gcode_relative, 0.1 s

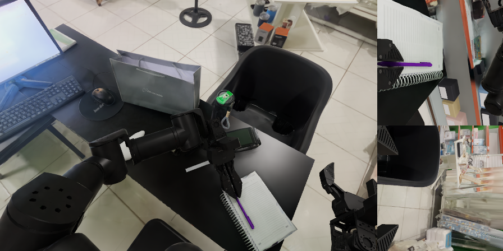R 591 -245 140, 96 13 -26, 14 -99 0, 108. L 345 7 44, -44 -75 -50, -86 50 0, 8. Camera 129 50 763, 42 29 -86, 58 -82 0

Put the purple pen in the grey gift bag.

T2 G91 G1 X2.8 Y6.5 Z13.6 A0.4 B-0.8 C1.2 S0.0
